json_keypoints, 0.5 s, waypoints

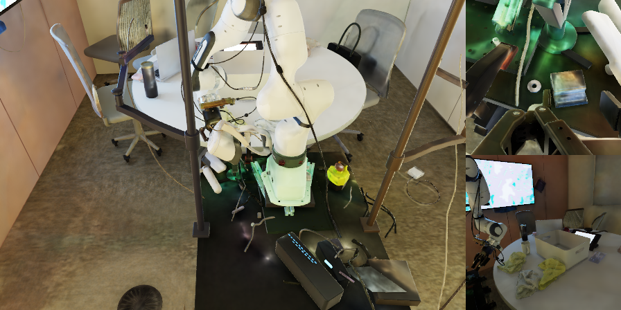R 180 250 51, -72 -27 -63, -34 94 -1, 55. Camera -951 201 955, 76 0 -64, 0 -100 0
{"arm": {"points": [267.4, 282.4, 127.3, 193.1, 214.8, 51.7, 167.7, 285.3, 50.8]}}

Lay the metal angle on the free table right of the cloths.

{"arm": {"points": [229.4, 269.4, 99.8, 159.0, 200.8, 21.3, 130.9, 271.0, 21.4]}}
